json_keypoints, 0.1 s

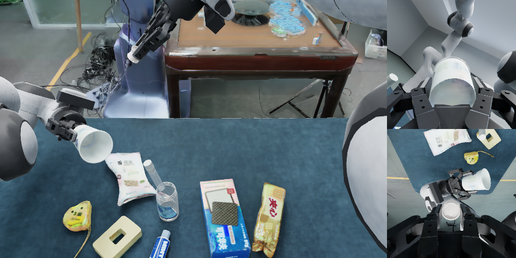R 568 82 461, -1 67 -74, -100 -1 0, 27. L 487 220 278, -72 -62 31, -34 70 63, 60. Camera 9 -23 747, 73 0 -68, 0 -100 -1
{"right": {"points": [569.2, 2.0, 550.0, 591.5, 82.5, 460.7, 544.2, 81.8, 460.8]}, "left": {"points": [573.1, 295.2, 241.4, 473.1, 248.6, 303.3, 500.5, 192.3, 253.1]}}

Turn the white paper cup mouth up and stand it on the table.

{"right": {"points": [568.9, 2.1, 550.0, 577.9, 82.4, 460.7, 557.5, 82.1, 460.7]}, "left": {"points": [575.0, 285.0, 243.8, 499.0, 232.8, 330.3, 519.0, 176.7, 277.3]}}
